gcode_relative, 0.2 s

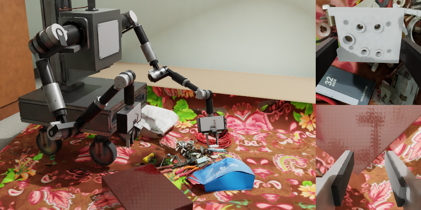R 387 -422 317, -3 1 -100, 1 -100 -1, 27. L 635 177 69, 20 -31 -93, -85 -53 -1, 48. Camera 944 -1618 967, -32 88 -34, 94 34 0

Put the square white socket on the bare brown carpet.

T1 G91 G1 X0.0 Y0.0 Z0.0 A0.0 B0.0 C0.0 S26.3
T2 G91 G1 X-0.1 Y0.7 Z6.0 A0.0 B0.0 C0.0 S41.9
